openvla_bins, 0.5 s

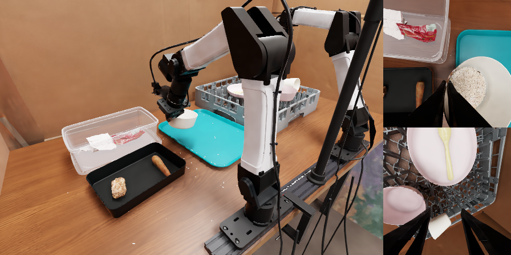R 394 -297 1010, -10 69 72, -33 -71 63, 52. L -82 -32 736, -29 60 74, 74 -36 57, 6. Camera 475, -1 -87 -50

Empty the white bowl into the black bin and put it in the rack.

174 127 124 128 151 142 184 123 153 83 113 152 144 0
